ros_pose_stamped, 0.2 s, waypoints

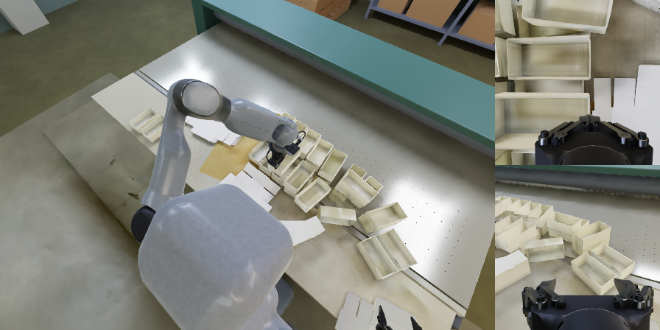R 298 -442 260, 75 33 -57, 39 -92 -1, 89. L 508 163 155, 7 0 -100, -100 0 -7, 2. Camera 14 -103 1092, 39 34 -86, 67 -75 0
right_pose: {position: {x: 0.2980, y: -0.4420, z: 0.2602}, orientation: {x: -0.868, y: -0.175, z: -0.454, w: 0.098}}
right_gripper: {position: 0.0894}
left_pose: {position: {x: 0.5081, y: 0.1631, z: 0.1550}, orientation: {x: -0.705, y: 0.708, z: -0.024, w: 0.024}}
left_gripper: {position: 0.0022}

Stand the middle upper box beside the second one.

left_pose: {position: {x: 0.5049, y: 0.1669, z: 0.1593}, orientation: {x: -0.705, y: 0.708, z: -0.022, w: 0.023}}
left_gripper: {position: 0.0009}
